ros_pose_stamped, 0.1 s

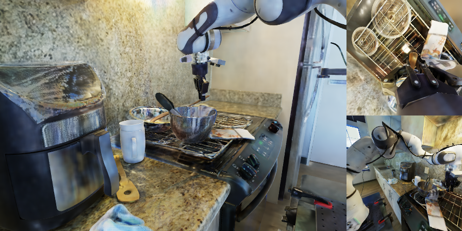R 646 -387 160, -3 -17 -98, -72 69 -10, 23. Camera 220 542 335, 52 -82 -25, -84 -54 0
pose: {position: {x: 0.6456, y: -0.3873, z: 0.1600}, orientation: {x: 0.388, y: -0.917, z: 0.073, w: 0.048}}
gripper: {position: 0.0235}

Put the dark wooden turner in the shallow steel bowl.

pose: {position: {x: 0.6637, y: -0.3845, z: 0.1390}, orientation: {x: 0.391, y: -0.917, z: 0.075, w: 0.032}}
gripper: {position: 0.0003}
